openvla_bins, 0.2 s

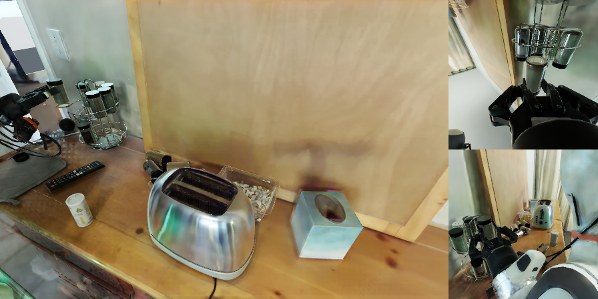R -566 -206 734, 87 -47 15, -40 -50 76, 42. Camera 536, 5 -82 -57

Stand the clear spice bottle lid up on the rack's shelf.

134 128 134 129 127 126 8
